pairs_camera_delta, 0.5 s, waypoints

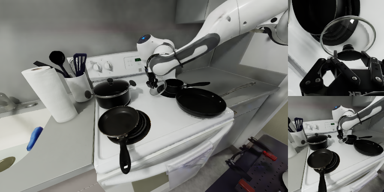R 80 -88 733, 24 50 83, -49 80 -34, 63. Camera 407, -4 -84 -55

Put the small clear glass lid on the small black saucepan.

position x=+8 y=-35 z=-21 rotation rx=-1.7 ry=-3.3 rz=+3.7 grip=-40
